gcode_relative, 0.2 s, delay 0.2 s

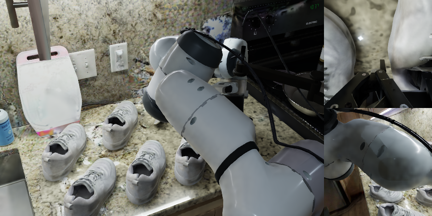R 331 -436 51, -28 38 -88, -84 -55 4, 41. Camera -130 476 883, 53 -63 -57, -77 -64 0

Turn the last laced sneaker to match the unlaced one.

G91 G1 X0.0 Y0.0 Z0.0 A0.0 B0.0 C0.0 S41.2
